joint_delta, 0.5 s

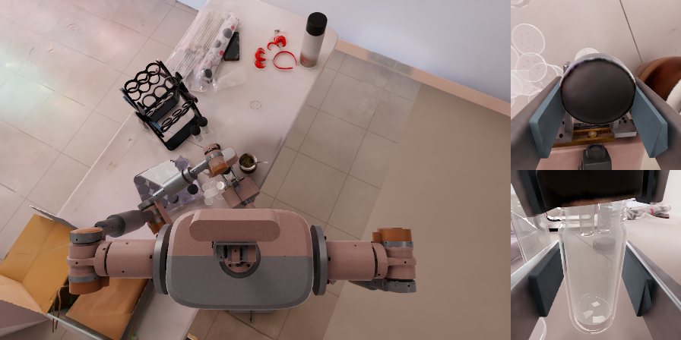R joints 98 -100 -133 -52 25 -25 -23, 399 99 55, 83 55 -5, 55 -84 0, 39. L joints -109 -96 149 -102 -11 109 -97, 397 100 101, 10 -8 -99, 56 -82 12, 43. Camera -43 -42 1355, 33 1 -94, 1 -100 -1

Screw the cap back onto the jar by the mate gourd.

R498499498501501497501461 L460480496568445528492457
